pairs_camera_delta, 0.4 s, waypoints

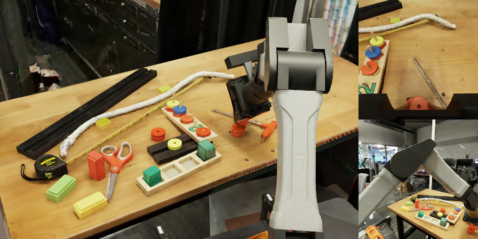R 165 -2 1107, -31 22 93, 89 -27 36, 33. Camera 669, 0 -83 -57

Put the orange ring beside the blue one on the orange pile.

position x=-6 y=+10 z=-3 rotation rx=-0.8 ry=-1.7 rz=-0.2 grip=-5
